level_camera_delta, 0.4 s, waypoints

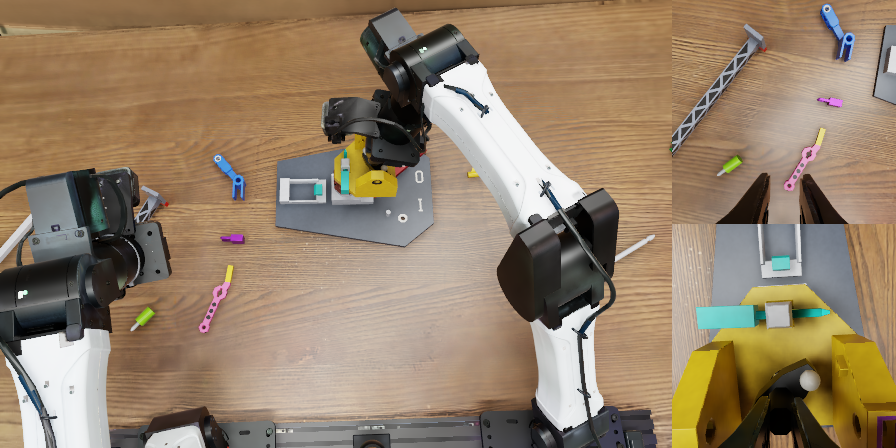R 32 751 365, -26 97 0, 6 2 100, 13. L -266 663 203, -8 89 44, 98 0 18, 17. Camera 900, -3 94 33, 100 4 0

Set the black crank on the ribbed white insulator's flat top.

R505501503502501501487 L500500500500500500499
